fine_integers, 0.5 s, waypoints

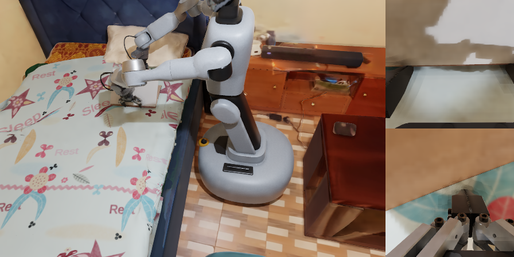R 574 -228 234, 12 22 -97, 96 -27 6, 0. L 560 -10 229, 1 -27 -96, -100 -5 0, 98. Camera -147 1185 1489, 18 -64 -75, -98 -21 -6
57448,-22812,23412,-24013,-18261,-3516,0,56041,-962,22945,21300,-20222,2889,9840

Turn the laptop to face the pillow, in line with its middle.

57256,-22828,23908,-23734,-18332,-3632,0,55773,-499,23227,21192,-20112,3041,9840
